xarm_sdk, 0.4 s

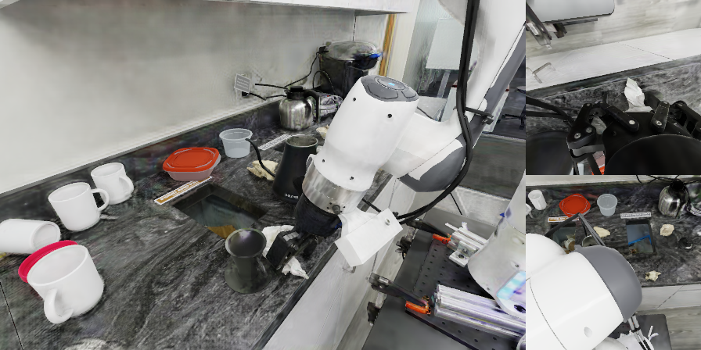R 334 294 12, 29 16 -94, 12 97 20, 87. Camera 143 576 401, 58 -65 -50, -76 -65 -4
arm.set_servo_cartesian([334.1, 293.8, 12.3, 168.0, 15.1, 169.8])
arm.set_gripper_position(845)

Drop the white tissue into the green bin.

arm.set_servo_cartesian([330.6, 292.0, 14.7, 168.1, 15.4, 169.8])
